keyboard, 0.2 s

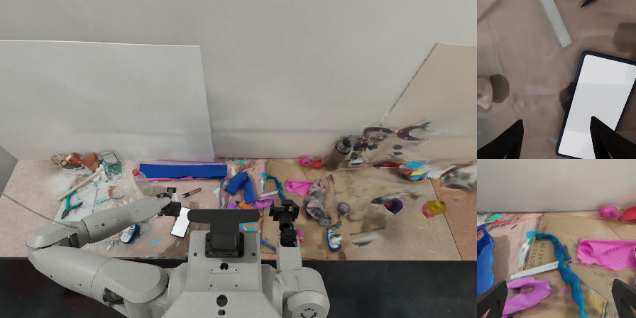R 222 1285 542, 2 35 94, 100 1 -3, 89. L -328 1355 520, -3 99 17, 100 4 -6, 58. Camera 1436, 0 85 52, 100 -1 0

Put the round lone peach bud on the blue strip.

L> a25 r1 s3 i5 q5 z2
